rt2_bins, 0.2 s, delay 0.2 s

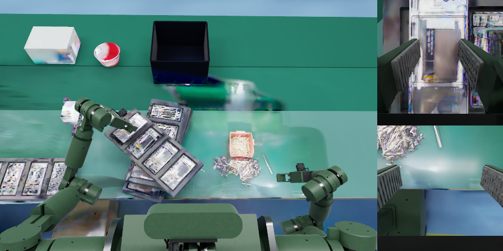R 312 -425 176, 29 2 -96, 2 -100 -2, 85. L 563 260 187, 30 -27 -92, -67 -74 0, 46. Camera -25 16 1219, 49 -2 -87, -1 -100 2

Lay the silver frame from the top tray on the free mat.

0 128 128 128 128 128 128 0 128 128 128 128 129 128 86
